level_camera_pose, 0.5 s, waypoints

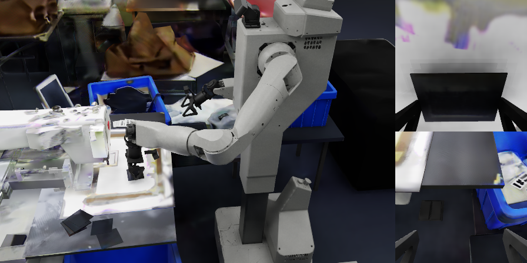R -74 1117 1835, -79 61 -9, -12 0 99, 89. L -277 1136 1346, -9 99 -5, 25 -2 -97, 81. Base. Head -8 55. Camera 1540, 0 56 83, 100 0 0
R481779709421561491488500599089 L431784586491599495525498403081 B500500500 E500500

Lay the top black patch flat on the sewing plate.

R481779709421560491488500599089 L430783597489599497520499402074 B499500500 E500501
